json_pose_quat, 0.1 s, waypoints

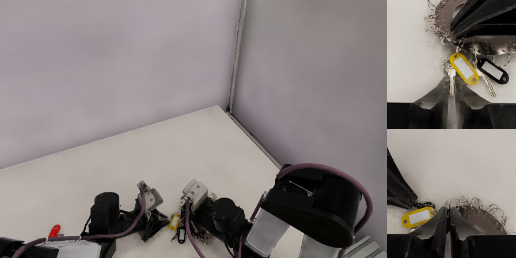R 335 -152 54, 91 35 -23, 39 -91 16, 6. L 339 -91 27, 9 -94 -33, -99 -10 2, 6. Camera -33 0 714, 67 -33 -66, -44 -90 0
{"right": {"position": [0.335, -0.152, 0.054], "rotation": [0.064, -0.757, -0.205, -0.618], "gripper": 0.006}, "left": {"position": [0.339, -0.091, 0.027], "rotation": [0.394, 0.609, -0.542, 0.424], "gripper": 0.006}}

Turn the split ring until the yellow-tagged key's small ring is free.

{"right": {"position": [0.332, -0.151, 0.051], "rotation": [0.068, -0.758, -0.209, -0.615], "gripper": 0.000}, "left": {"position": [0.334, -0.093, 0.028], "rotation": [0.392, 0.613, -0.540, 0.424], "gripper": 0.000}}
